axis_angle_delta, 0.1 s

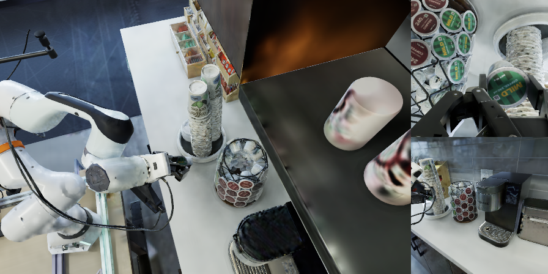R 450 22 236, 62 29 -72, -53 84 -11, 48. Camera 420 -375 1054, 14 50 -86, 96 -28 -1

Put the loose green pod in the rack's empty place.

position: 1.7 -3.6 0.4; rotation: 0.30 -0.94 -0.18 8.9; gripper: 0.8
